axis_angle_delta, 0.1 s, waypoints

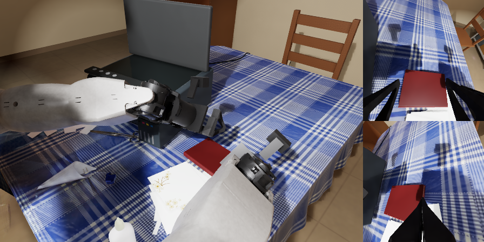R 658 -313 59, 72 37 -59, 8 -88 -46, 0. L 666 -176 106, 77 -15 -62, 1 -97 25, 89. Camera 225 -521 504, 57 59 -57, 72 -70 0

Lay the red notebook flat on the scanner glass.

right position: -0.3 0.4 -1.6; rotation: 0.80 0.27 0.54 0.3
left position: -0.1 0.7 -4.2; rotation: 0.76 0.51 0.40 0.9; gripper: 8.9
